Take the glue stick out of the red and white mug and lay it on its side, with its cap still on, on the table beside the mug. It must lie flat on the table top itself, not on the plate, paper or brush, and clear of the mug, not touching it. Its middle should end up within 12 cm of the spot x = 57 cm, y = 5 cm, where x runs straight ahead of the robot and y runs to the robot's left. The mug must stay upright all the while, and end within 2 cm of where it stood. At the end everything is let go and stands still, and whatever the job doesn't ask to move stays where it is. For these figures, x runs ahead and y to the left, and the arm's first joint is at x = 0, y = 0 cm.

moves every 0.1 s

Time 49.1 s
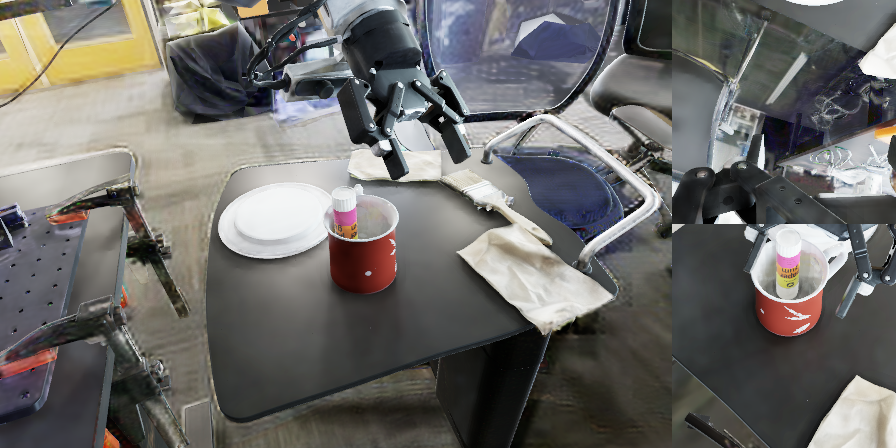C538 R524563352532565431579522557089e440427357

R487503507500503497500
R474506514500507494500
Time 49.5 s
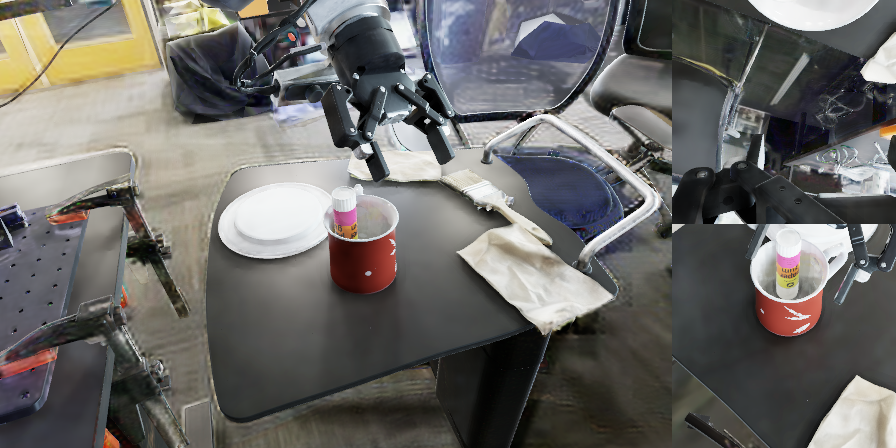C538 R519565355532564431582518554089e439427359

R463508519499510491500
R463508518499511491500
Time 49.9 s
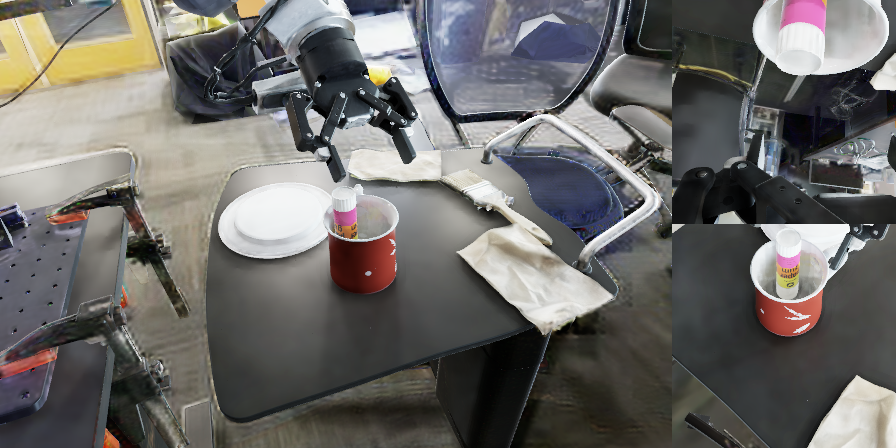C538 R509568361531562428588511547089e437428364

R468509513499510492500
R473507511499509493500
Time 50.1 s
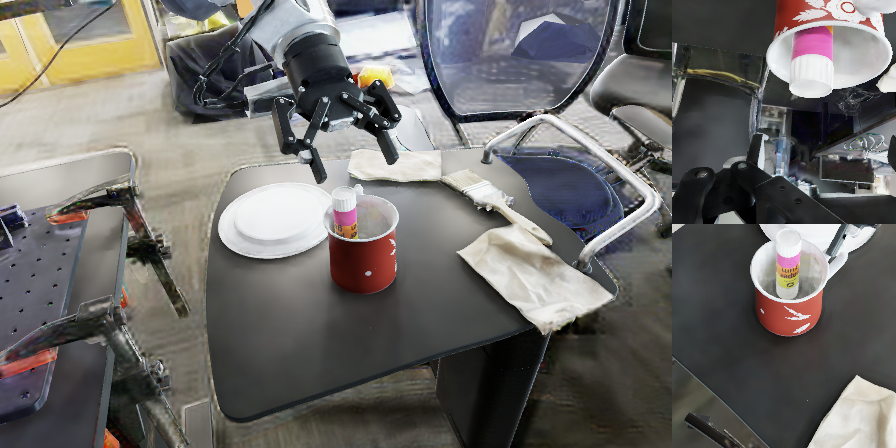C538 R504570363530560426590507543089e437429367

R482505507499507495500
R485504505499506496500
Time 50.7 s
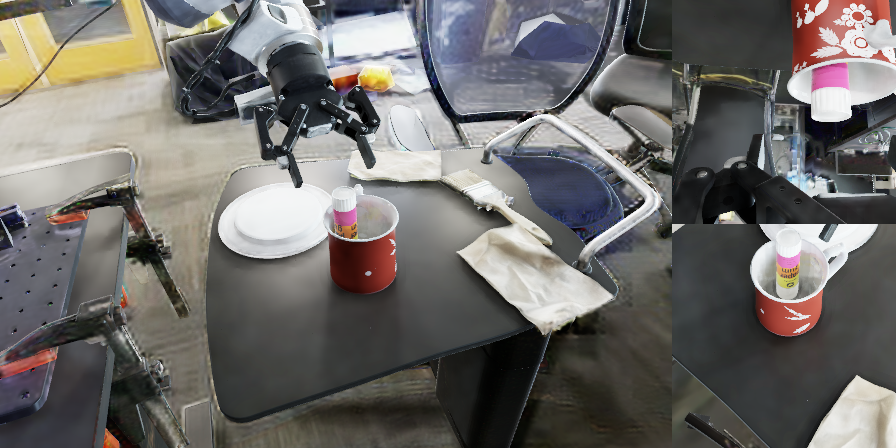C538 R498572366529559425593503538089e435431371

R492502504499504497500
R493502502498505497500
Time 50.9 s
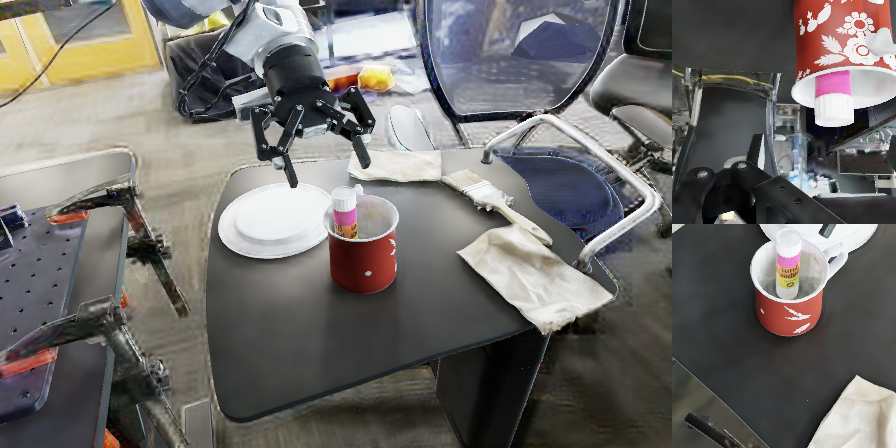C538 R496573367529559424593502537089e435431372

R495501501498504497500e493505514
R497501501498503498500e493504513
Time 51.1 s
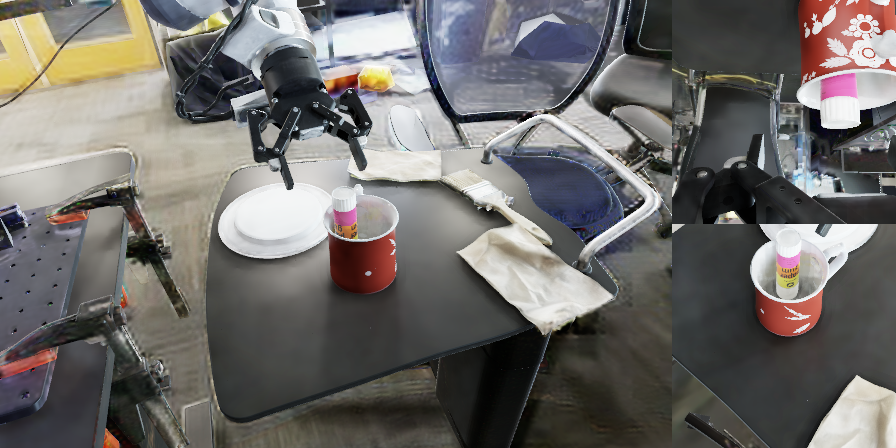C538 R495573367528558424594502535089e434431373

R500500502499502498500
R501500503
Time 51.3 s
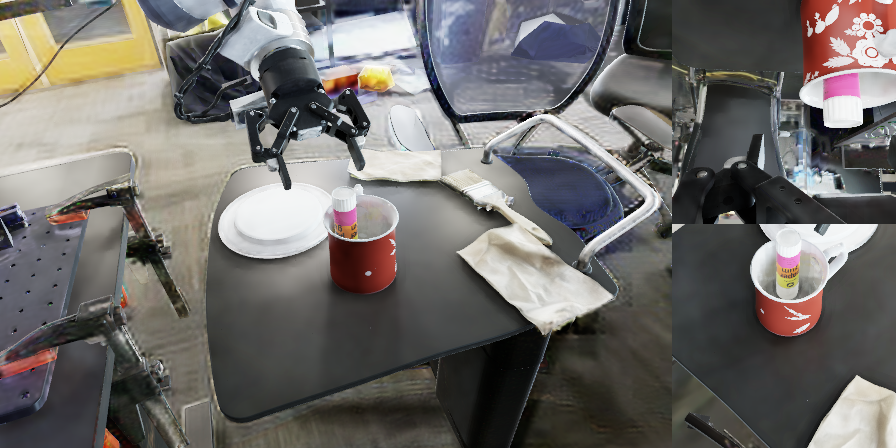C538 R495573367528557423593502535089e433432374

R502500503
R502500502
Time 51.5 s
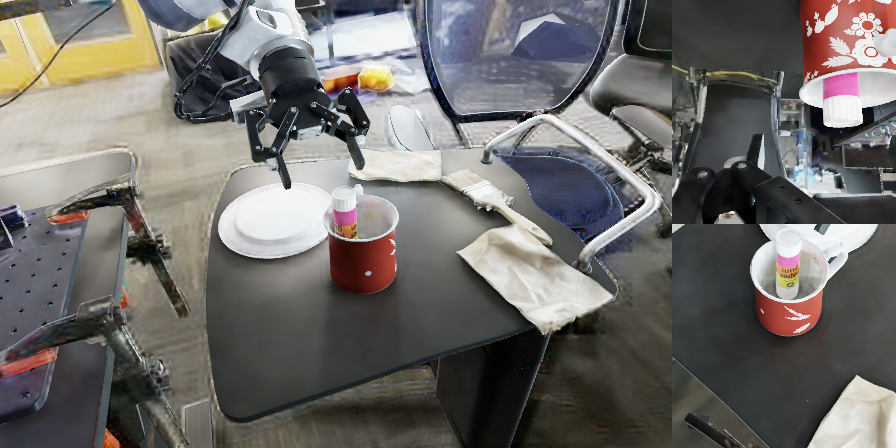C538 R495573367528557423594501535089e433432374

R502501502
R502501502
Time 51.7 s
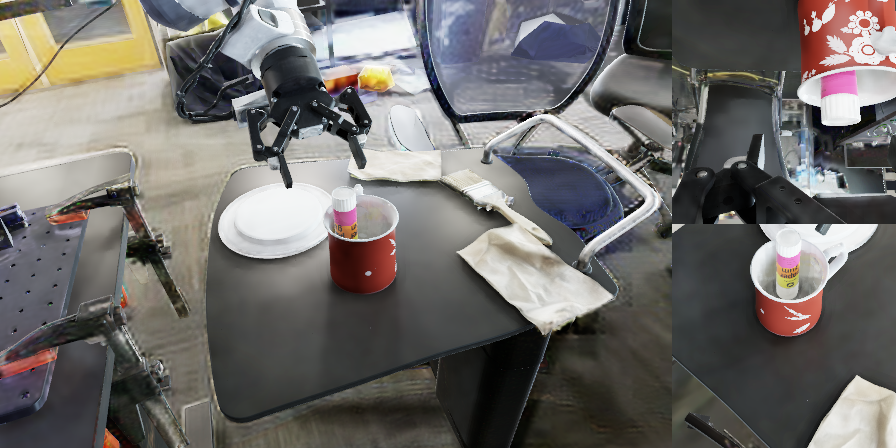C538 R495573367528557423594501534089e433432374

R501502502
R500502501
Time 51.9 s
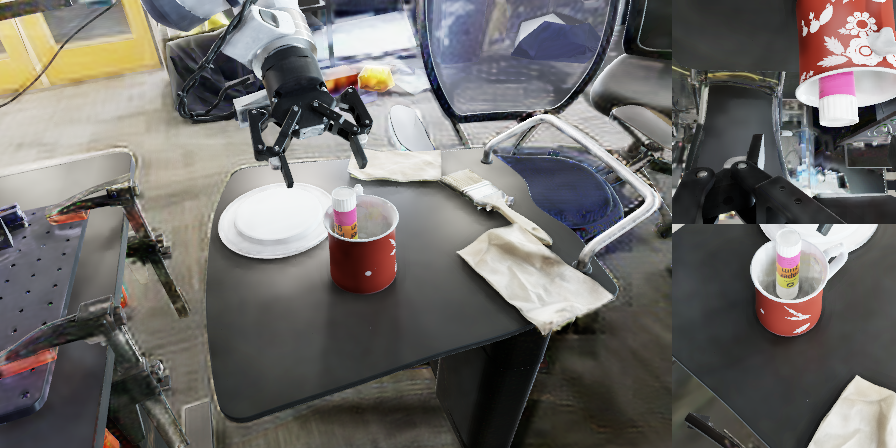C538 R496573367528557423594500534089e433432375

hold
hold
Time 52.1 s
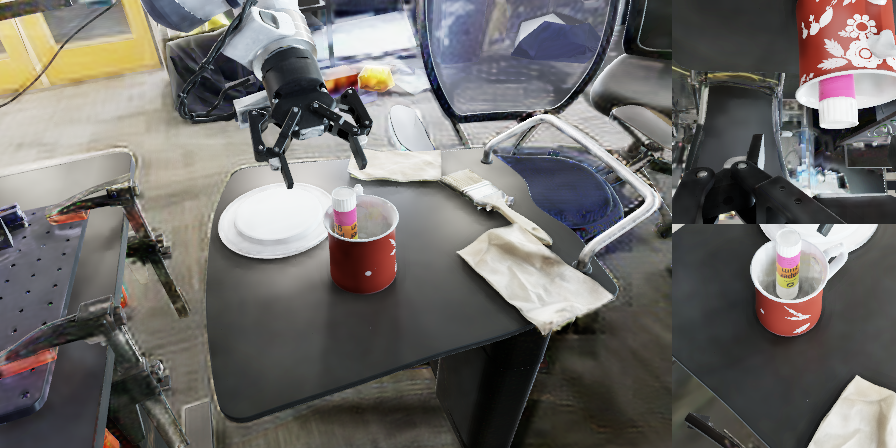C538 R495573367528557423594500534089e433432375

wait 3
R506508498
R513517496
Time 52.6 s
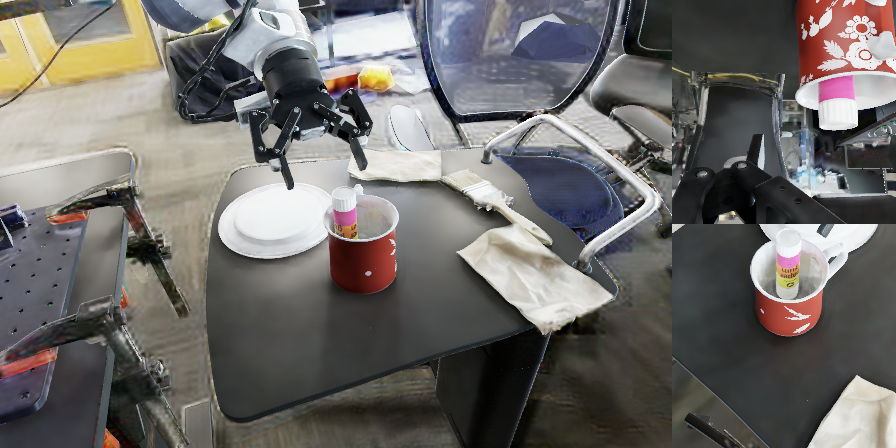C538 R496574367527558423594500534089e433433375

R514522495500500500493
R513526496499500500493
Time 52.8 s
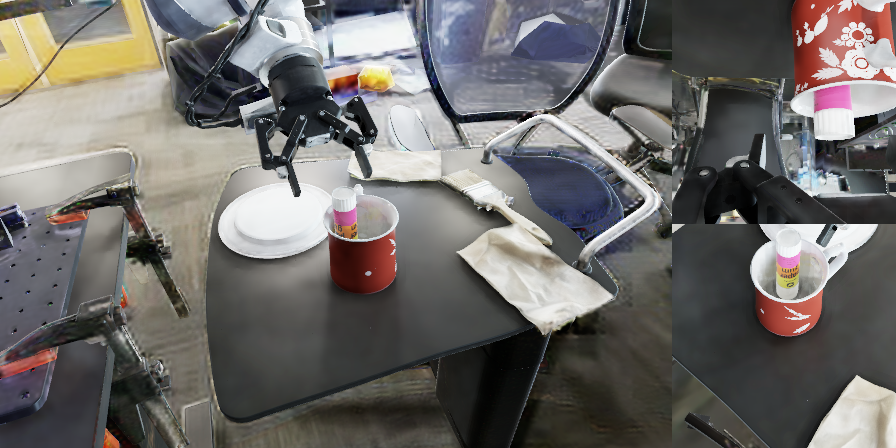C538 R497577366527558423594500533084e435435376

R509520497499500500486e504517514
R507513499499499500491e499512513
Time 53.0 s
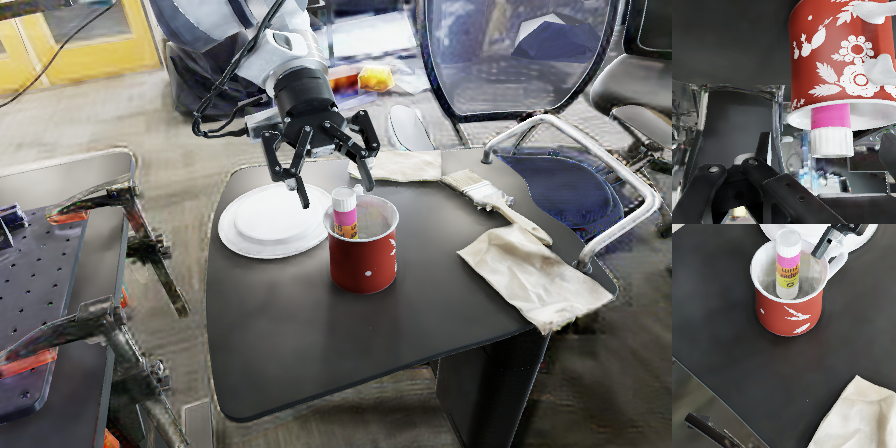C538 R499580366527558423594501533076e436437378

R504505500500499499485
R502500502500499500492
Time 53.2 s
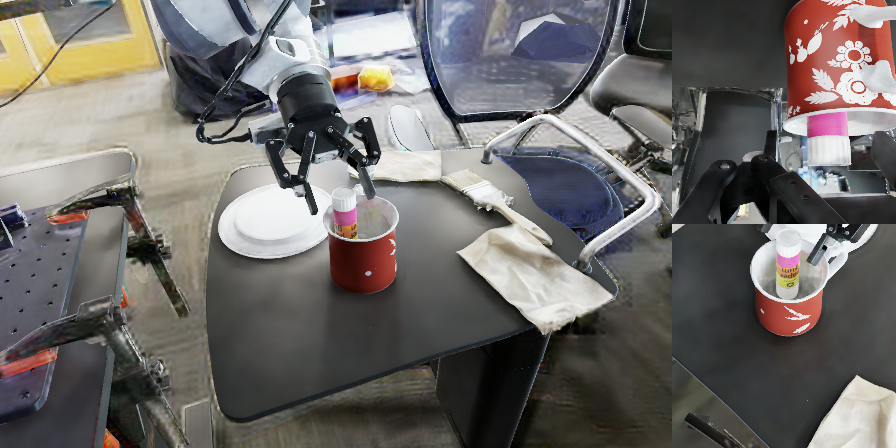C538 R499581366527557423594500533067e435439379

R500498502500499500485
R500498501500500501491e492500507
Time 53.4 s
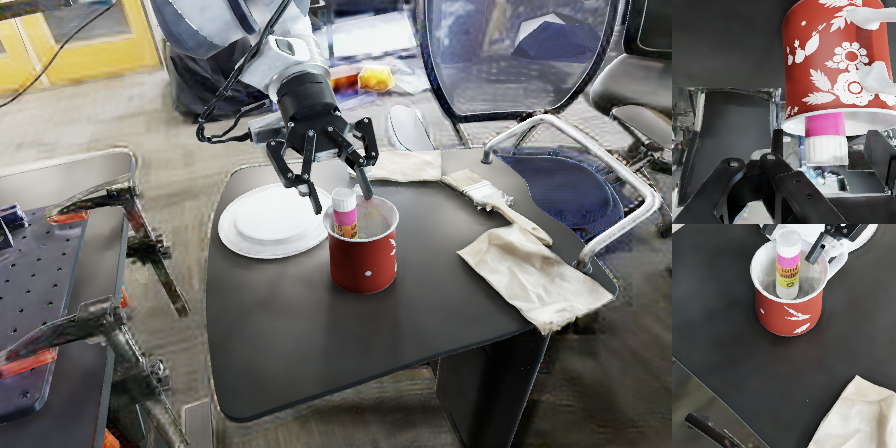C538 R499581366528557423594499533058e435439380

R500498500500500501484e491500508
R499498500499499501491
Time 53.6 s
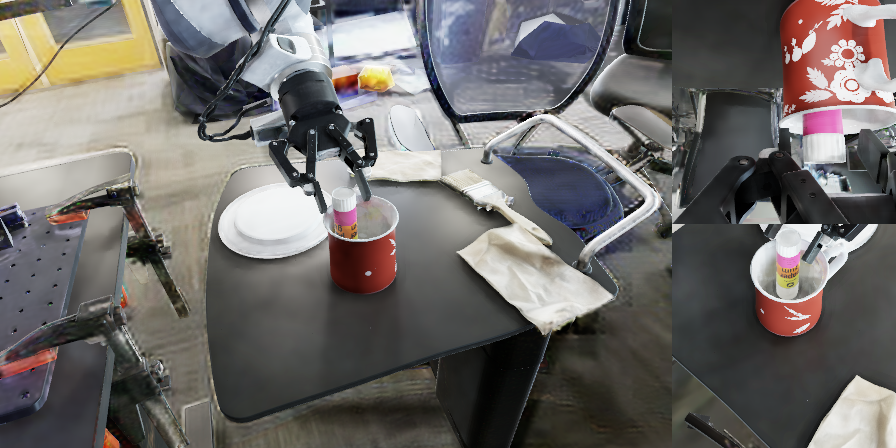C538 R500580366527557423594499533049e434438381

R498499499499499501460
R497501498499499501460
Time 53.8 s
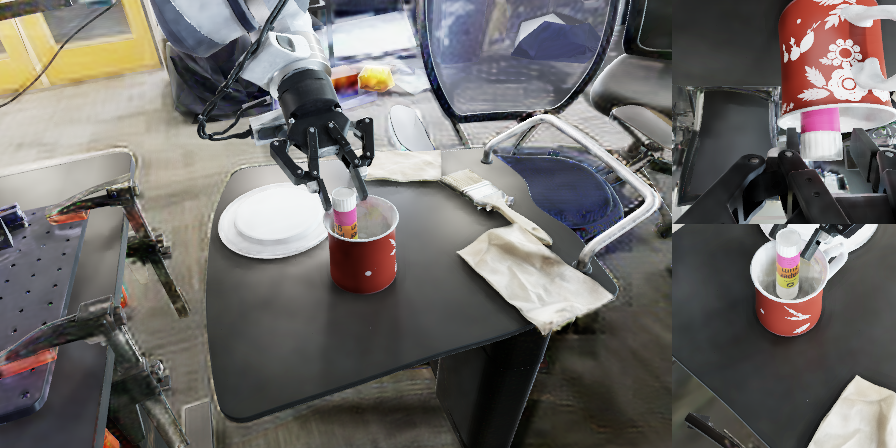C538 R500580367528557423594499534038e433439382

R498501497500500501460
R499501497500500501467e495500504
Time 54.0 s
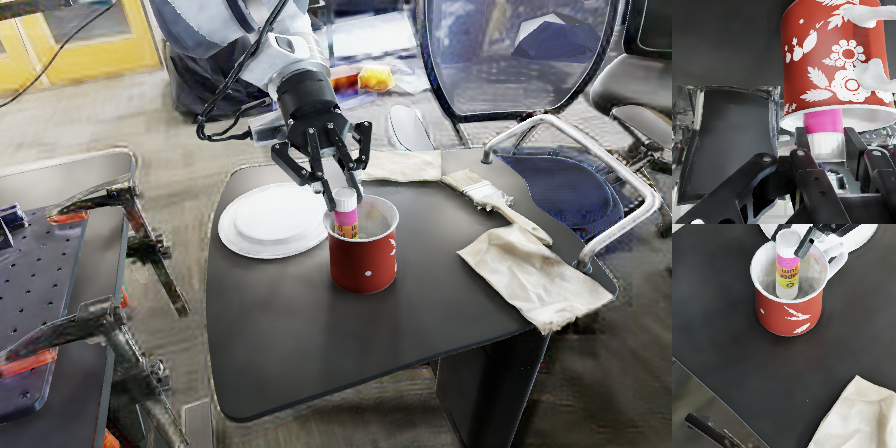C538 R500580367528557423594500534030e432439382

R499500498500500501471e495500504
R498500499500500501471
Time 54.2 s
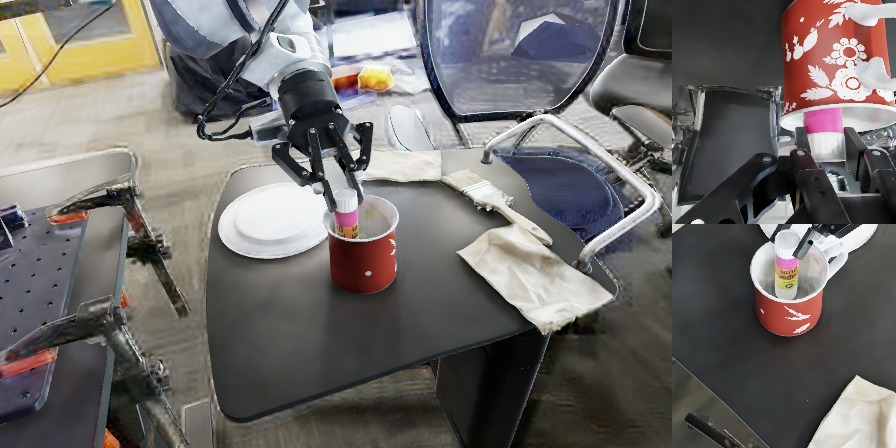C538 R500580366527557423594500534029e432439383

R501484498500500500471
R504468498
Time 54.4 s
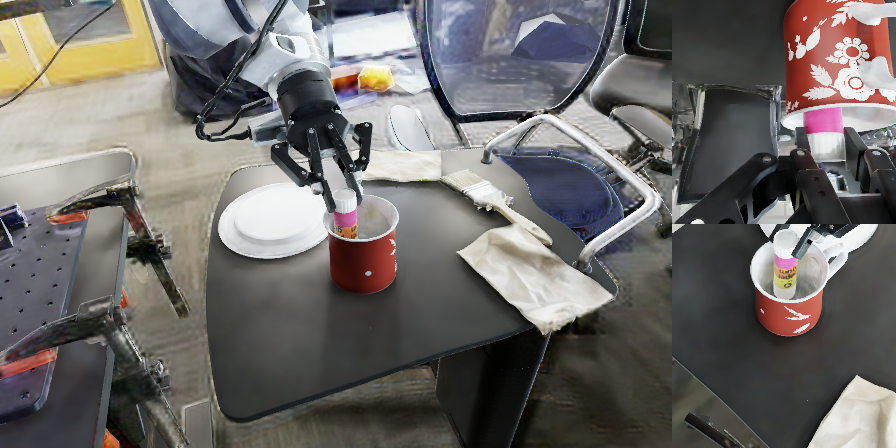C538 R500580366528557423594501534029e431438383

R507447497
R507429496
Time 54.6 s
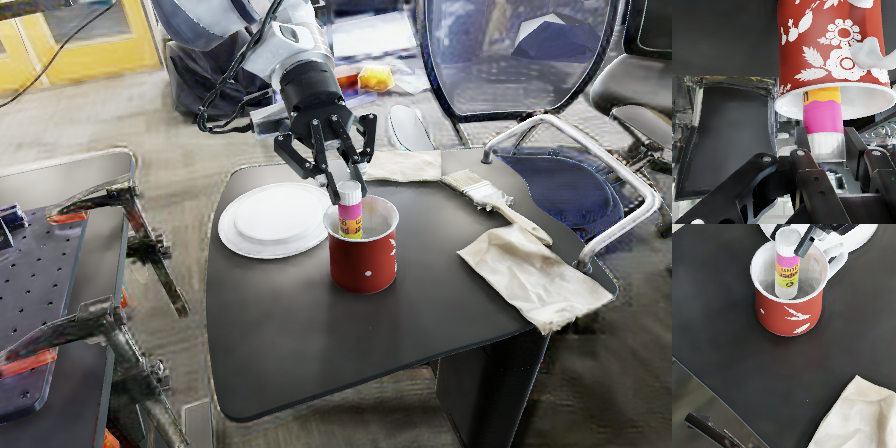C538 R502575366528557423594500534029e430435381

R504422496
R500422496
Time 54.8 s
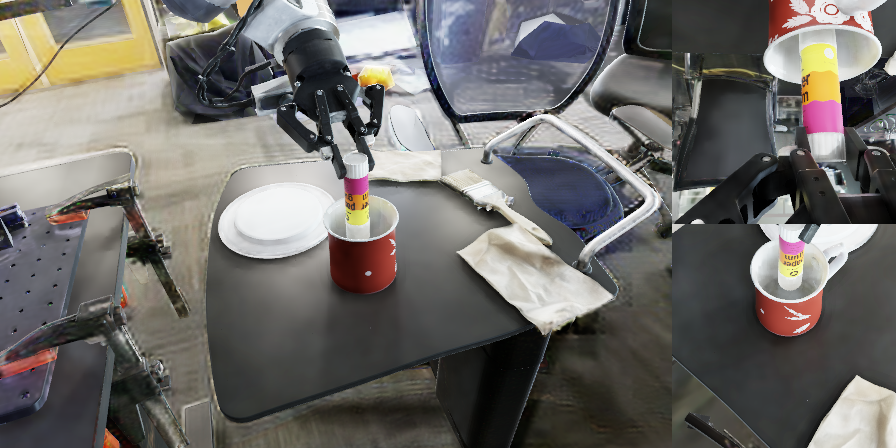C538 R504565365528557423594500534029e428430377

R495443496
R493463496
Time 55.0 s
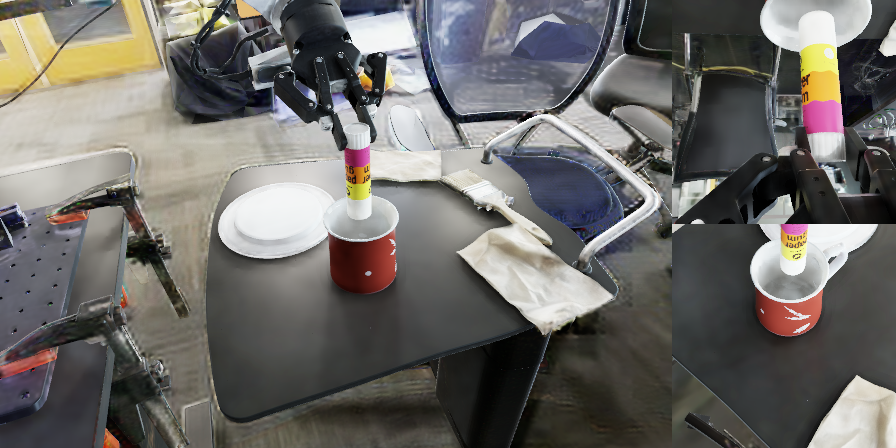C538 R504557366528558423594500534029e425425373

R492480496
R494489496
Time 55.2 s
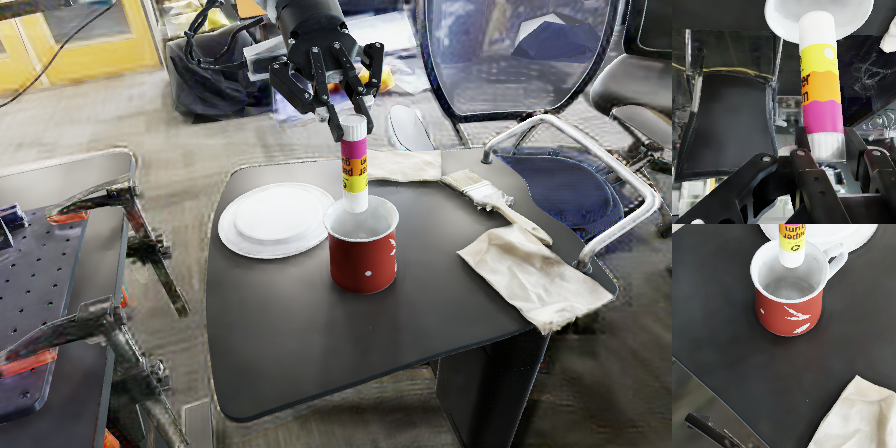C538 R503556365528558424594500534029e424423371

R496491497
R498490498
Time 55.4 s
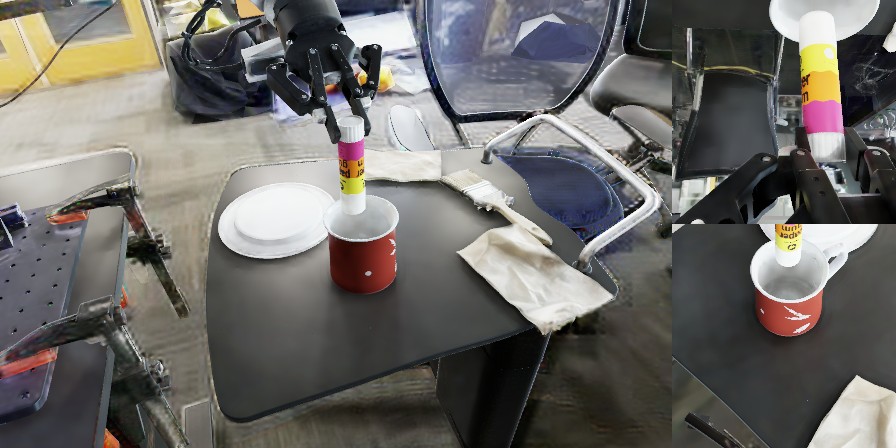C538 R503556365527558423594501534029e424423371

R499490499
R499492500
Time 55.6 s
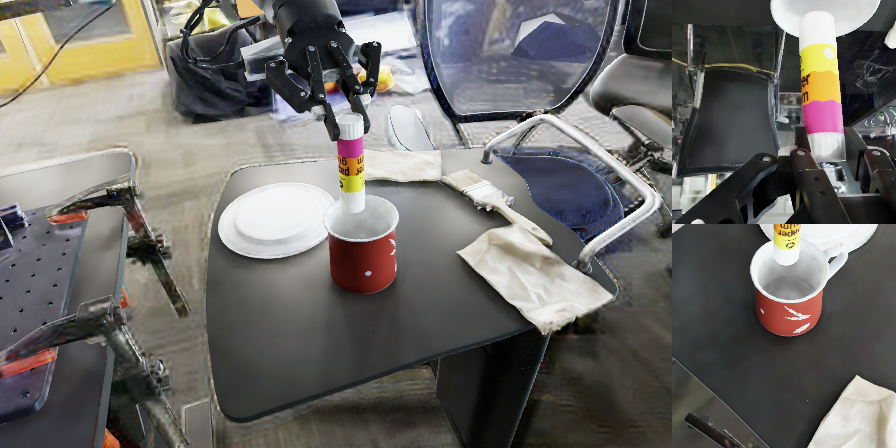C538 R503554365527557423594500534029e423423371

R499494500
R499497500
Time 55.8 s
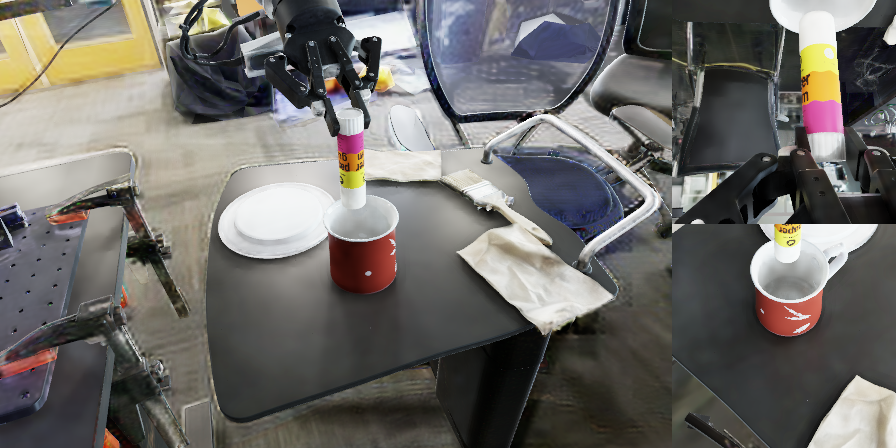C538 R503553365528557423594500534029e423422370

hold
hold
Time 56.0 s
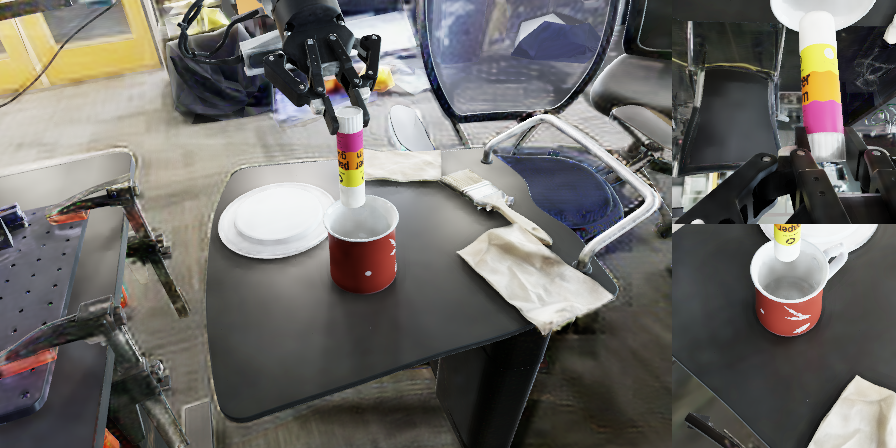C538 R502553364527557423594500533029e423422370

hold
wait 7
R511503507507498504490
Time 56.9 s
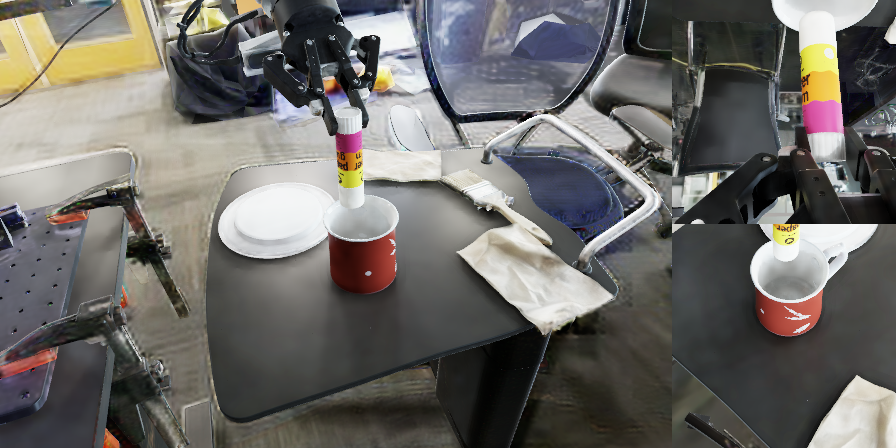C538 R502553365527557423594500534029e423422370

R521504513515497508490
R530506518521497512490
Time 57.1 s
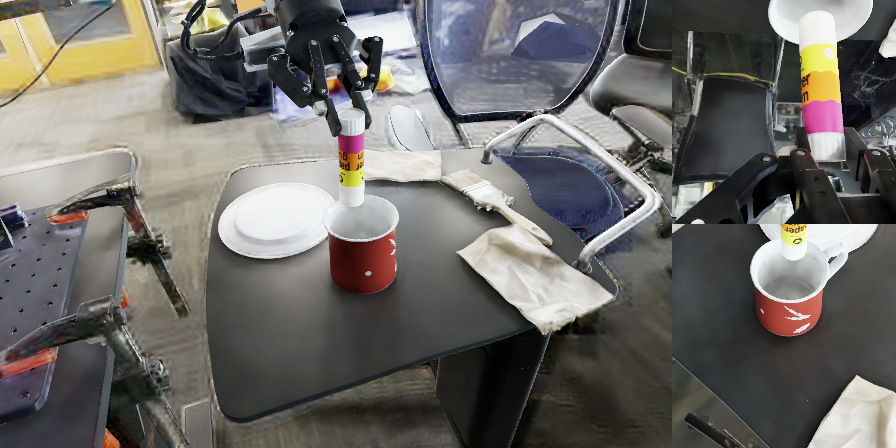C538 R504555367526563427594502535029e423421369

R537505518525497513490
R539507518526496513490
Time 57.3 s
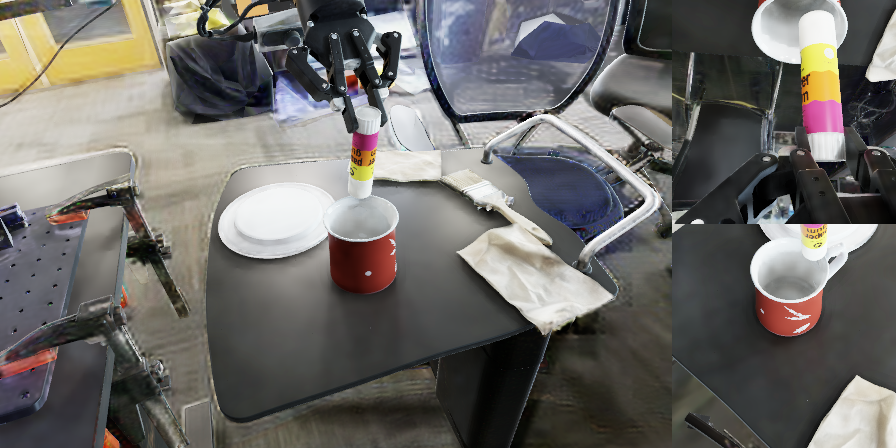C538 R509556369522574436593504537029e425420365

R538510519526495513490
R534515520526495513490
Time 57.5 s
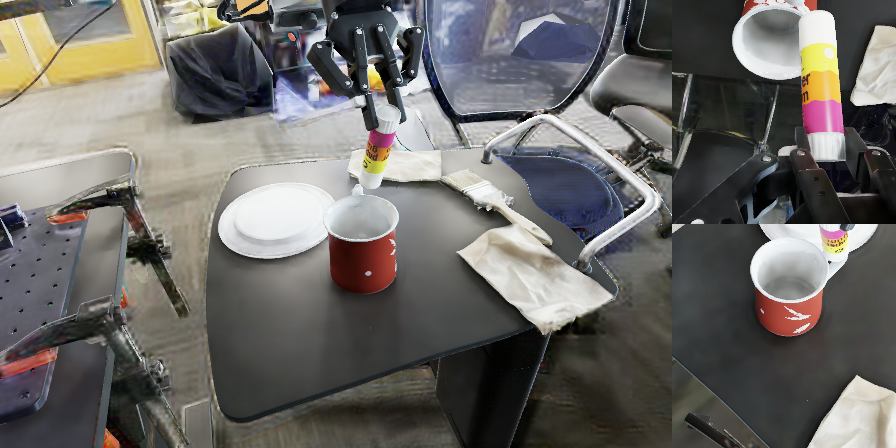C538 R514557372517583447592506539029e428420362

R533519521525495513490
R532523521525495512490
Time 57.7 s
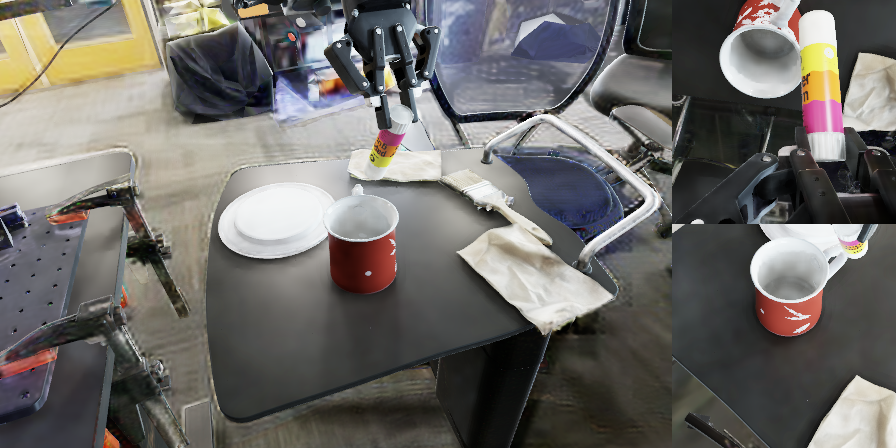C538 R517558374512590459590507542029e430420359

R533528520525495512490
R533534519525495512490
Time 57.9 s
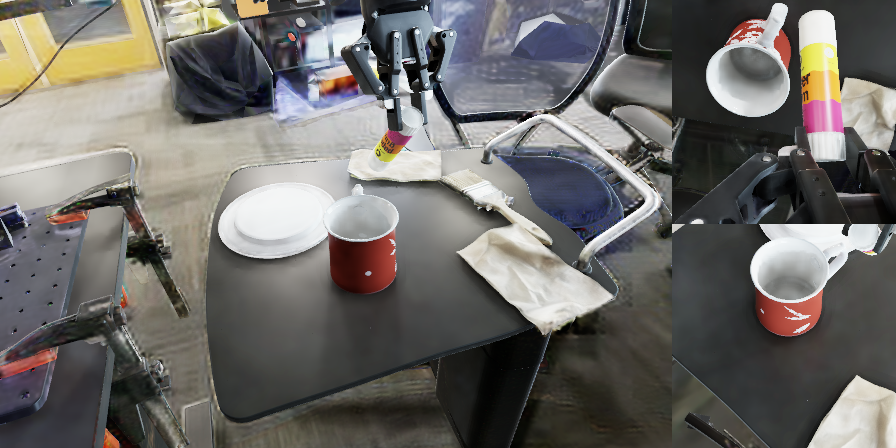C538 R520561377506596471589508545029e434422356

R532538517525495512490
R531541516525496512490
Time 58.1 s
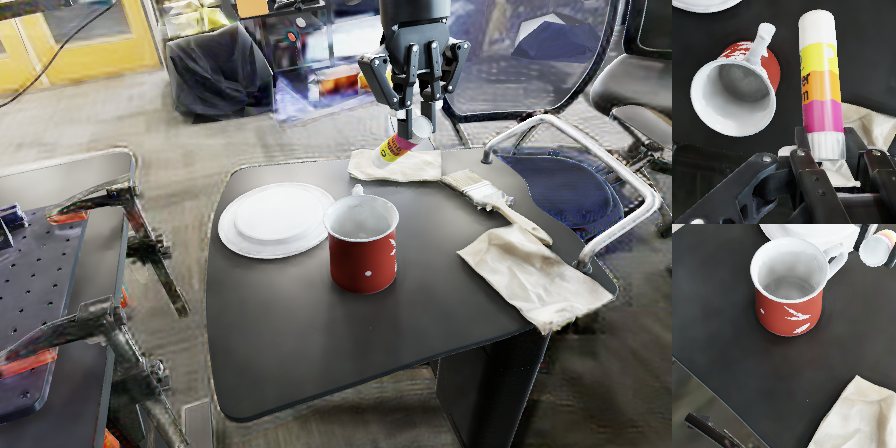C538 R523565379500599484587508548029e439424353

R530543515525496512490
R528545515525496512490
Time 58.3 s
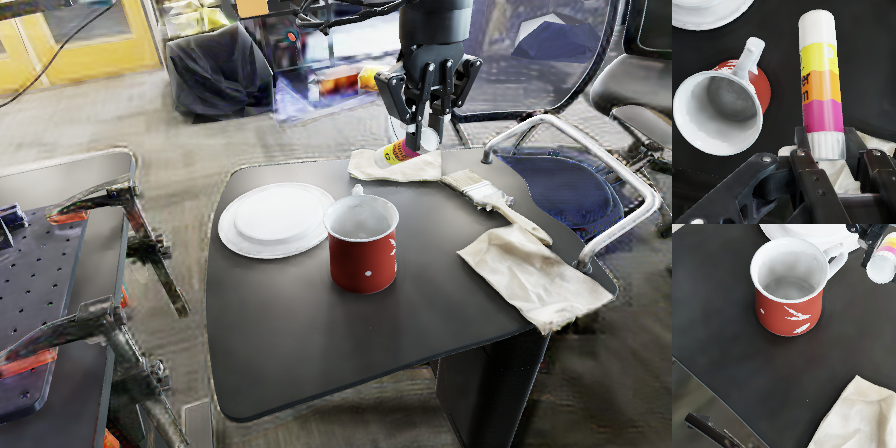C538 R526570381493600496586508551029e445428349

R526546514525496512490
R523547513525496513490
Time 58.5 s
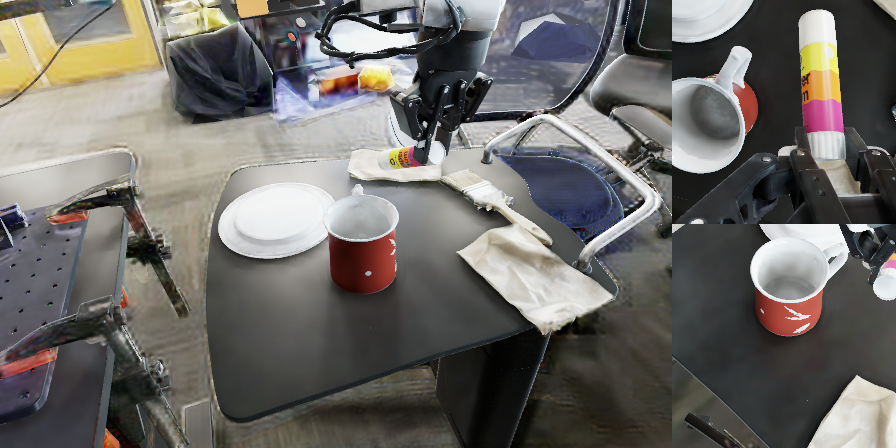C538 R528575382487599508584507554029e451433345

R520547512526496514490
R518546511526497514490
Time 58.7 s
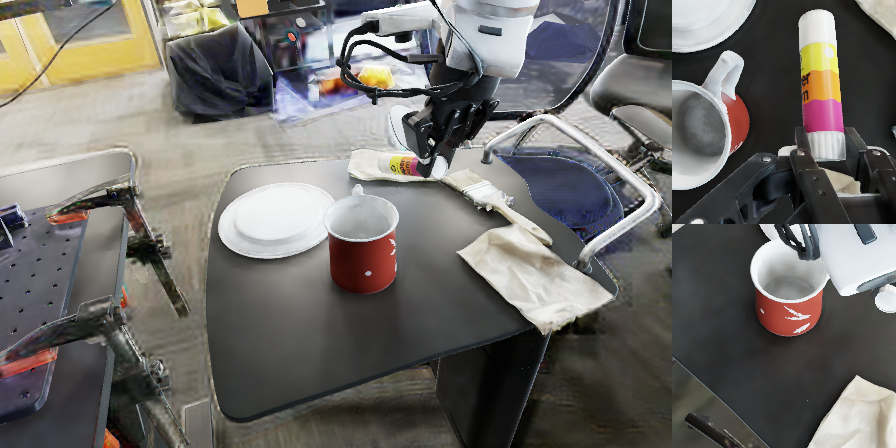C538 R529581383480596519582506557029e457440340

R517546509526497514490
R515547508527498514490
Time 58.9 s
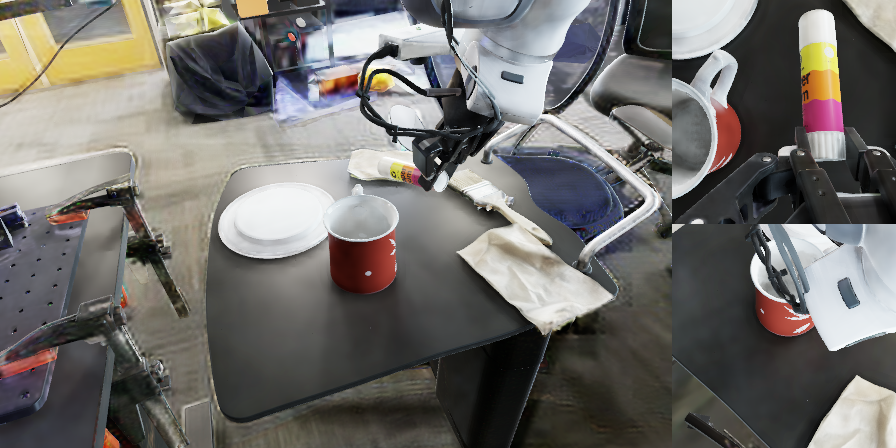C538 R530586384472591530580504560029e462447334

R514545508526498513490
R513537507520499510490
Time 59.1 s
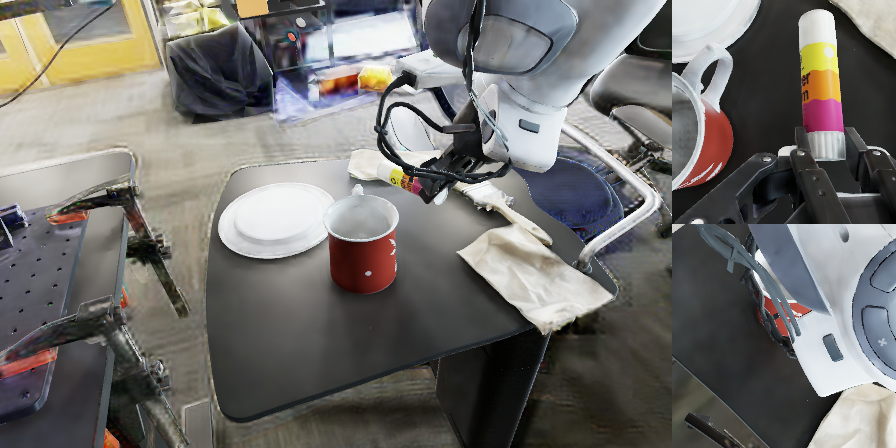C538 R530591384466585540578502562029e466456329

R513534506513501506490
R511529506507502503490
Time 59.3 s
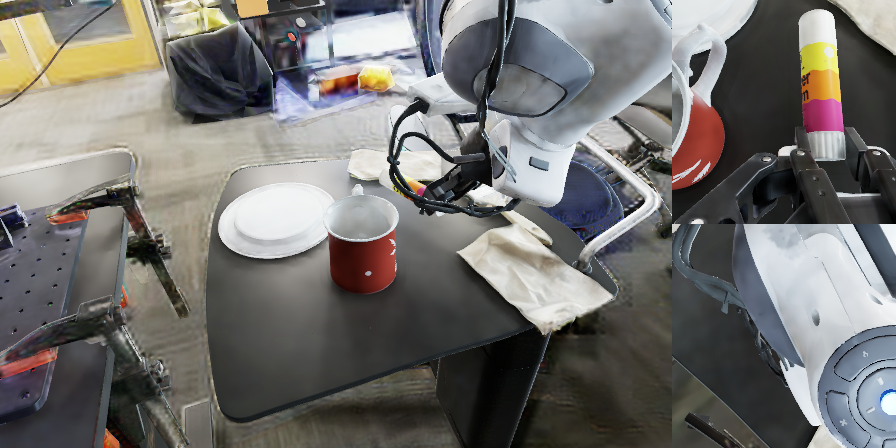C538 R531596384464581545578500562029e468463327

R509525506503502502490
R506521505
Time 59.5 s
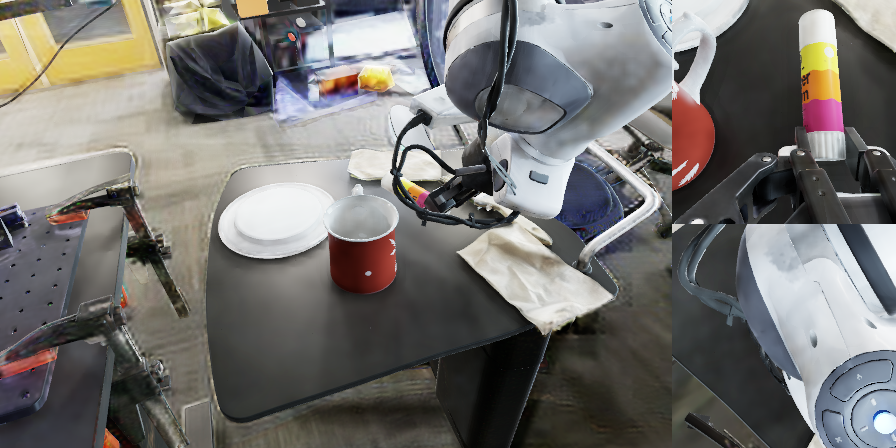C538 R532598385463581547578500562029e469466326

R505518502
R504518500
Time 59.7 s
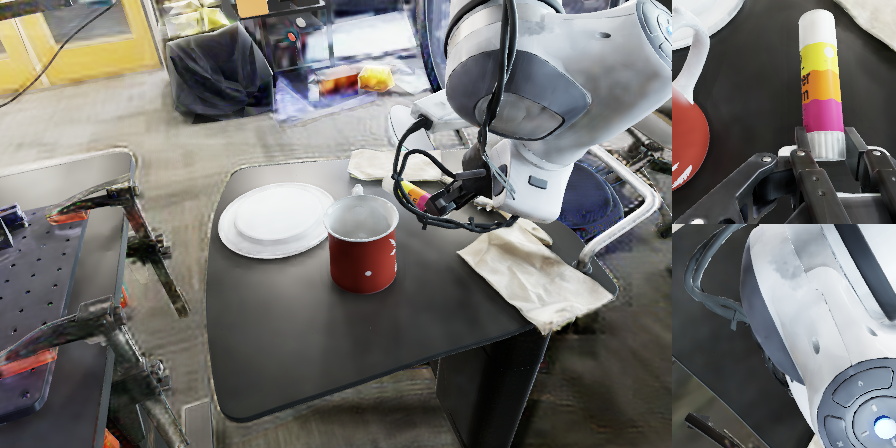C538 R532600386463580547579499562029e469467327

R504518499
R504519499
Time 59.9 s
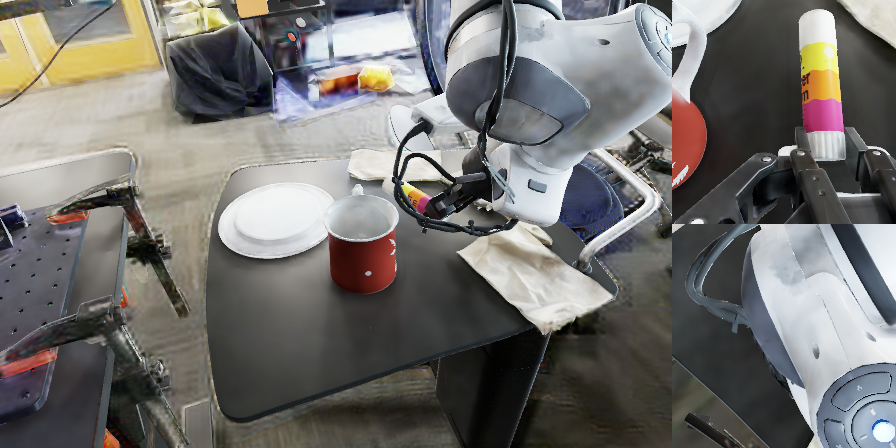C538 R532601386463580547579499562029e469469327

R503520499
R503518498
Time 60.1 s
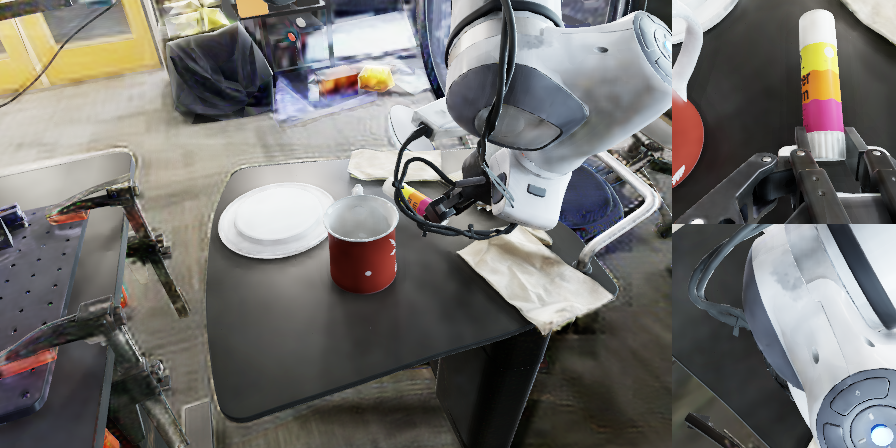C538 R532602386463580548579499562029e470470327

R503515498
R503512497
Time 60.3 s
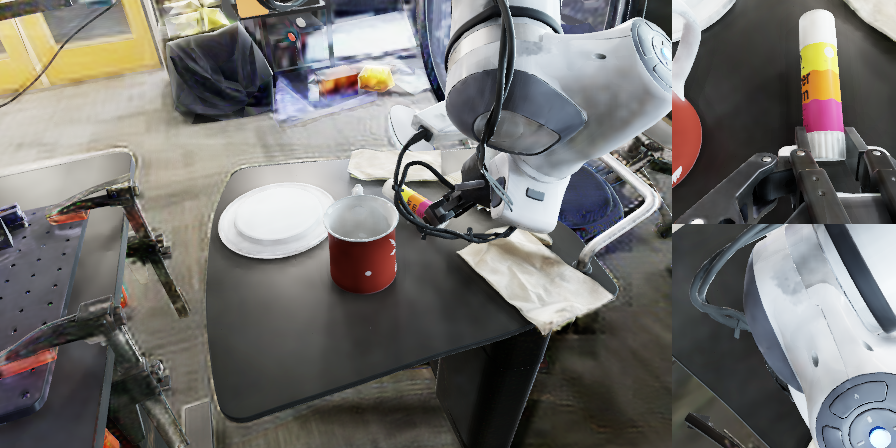C538 R532603386463580548579499562029e470471327

R503511497
R503510497
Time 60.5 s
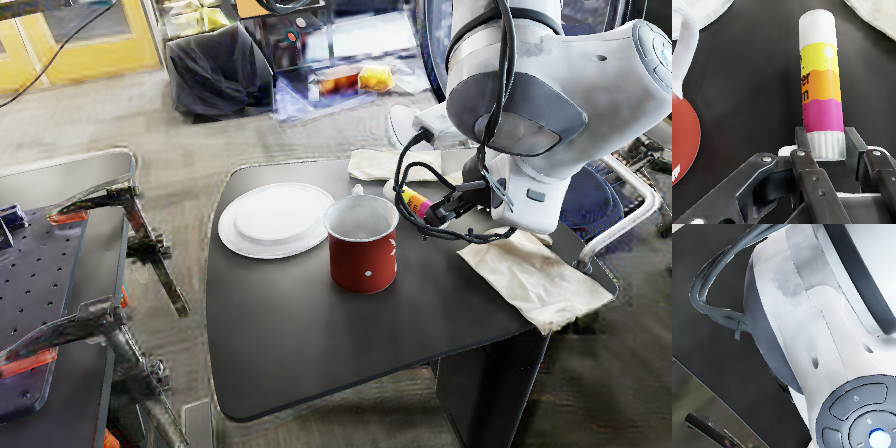C538 R532603386463580548579499561029e470471327

R502510497
R501508497
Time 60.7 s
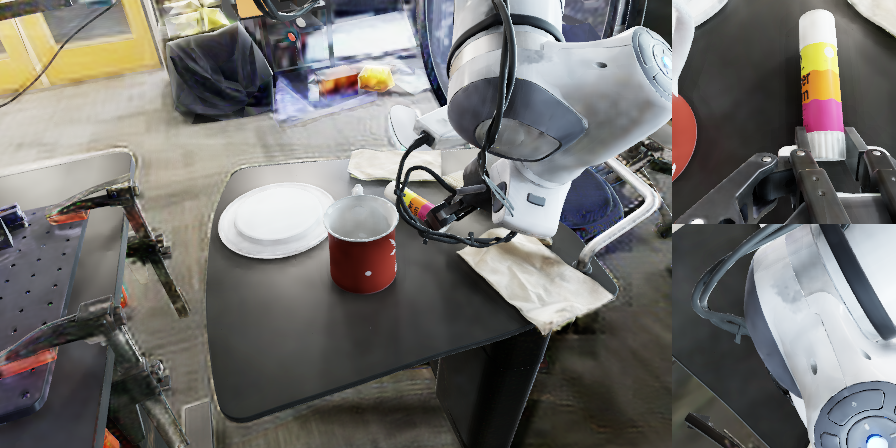C538 R533604387463579549579499561029e470472327

R501505497
R500504497
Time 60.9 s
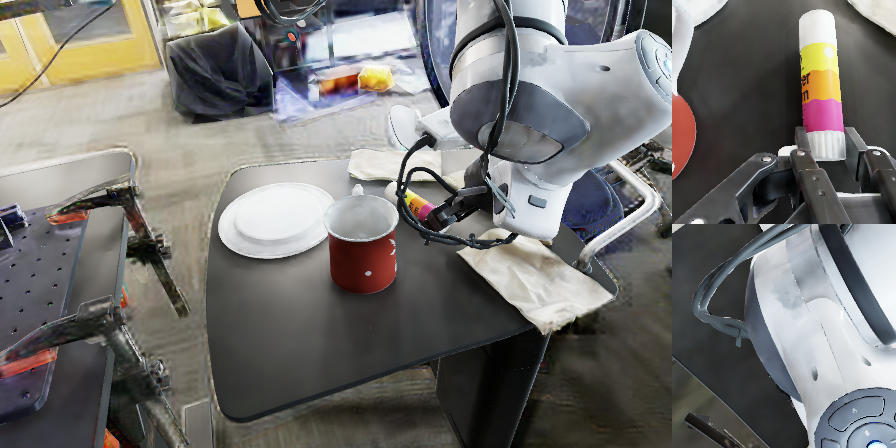C538 R533605387463579549579499561029e470473327

R500504497
R500504497
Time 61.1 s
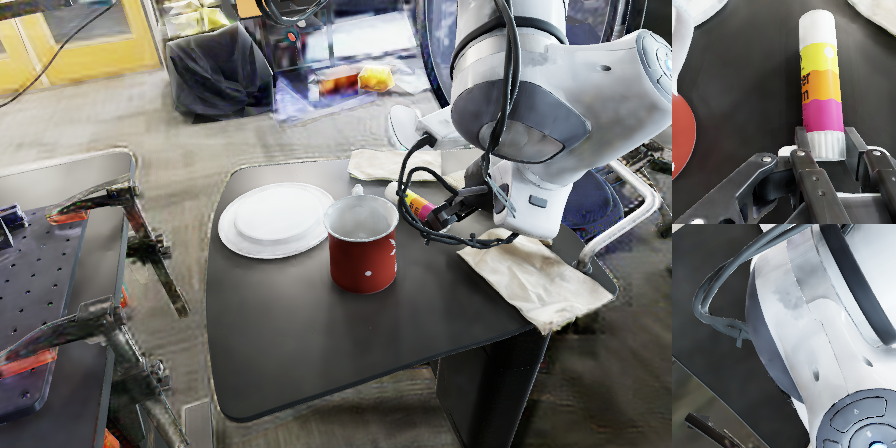C538 R533605387463579548579500561029e470473327

R500504497
R500504497
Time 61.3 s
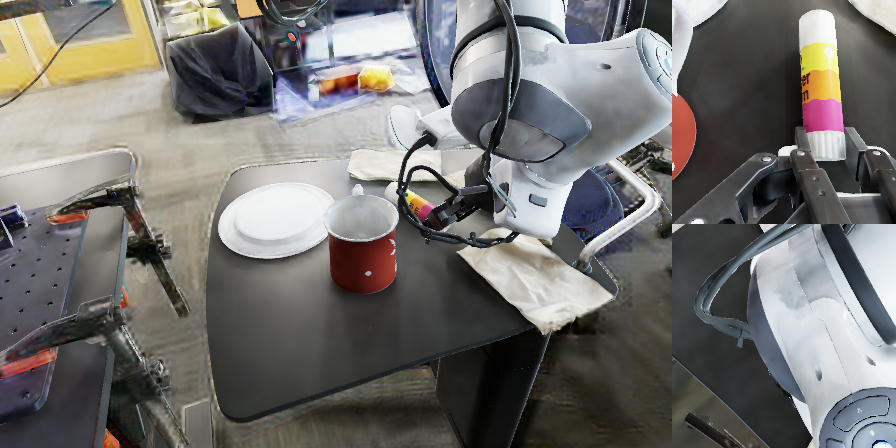C538 R533605387463579548579500561029e470473327

R500504497
R500504497
R500504497
R500504497
R500504497
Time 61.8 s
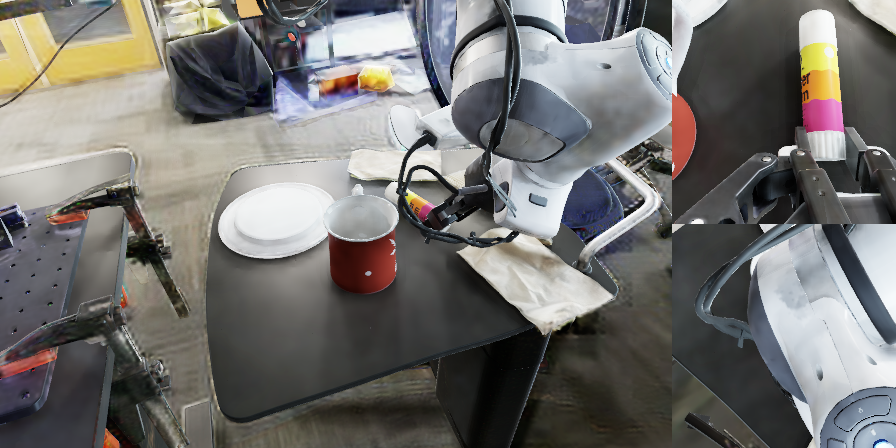C538 R533605387463579548579500561029e470473327

R500503497499500500526
R500503497499500500526
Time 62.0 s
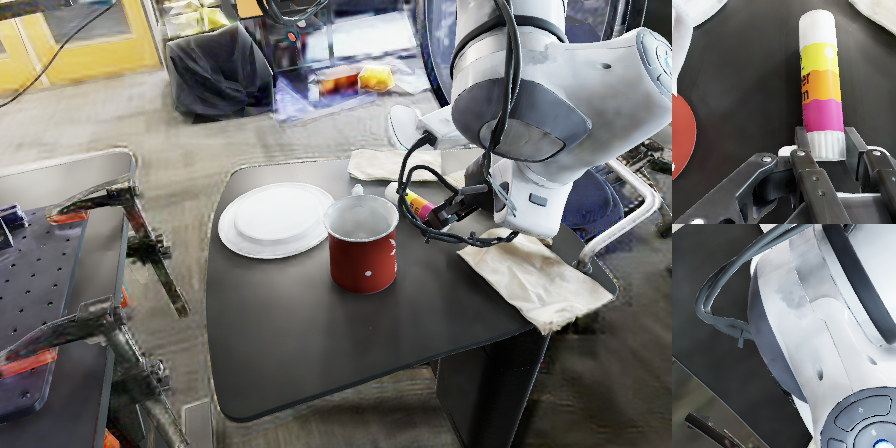C538 R533605386462580548579501561033e470473327

R500497496499500500526
R501489498500500500518
